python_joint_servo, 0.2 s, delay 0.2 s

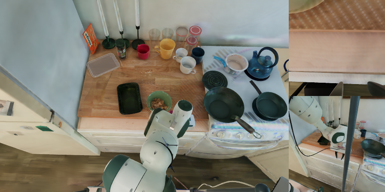R joints -22 9 -9 -134 0 135 14, 410 -251 -11, -12 6 -99, 0 -100 -6, 44. Camera 107 -83 1108, 45 0 -89, -1 -100 -1
arm.servo_j([-0.380, 0.151, -0.166, -2.338, -0.002, 2.365, 0.239])
arm.gripper.move(0.044)

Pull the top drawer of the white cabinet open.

arm.servo_j([-0.383, 0.137, -0.170, -2.423, -0.005, 2.431, 0.235])
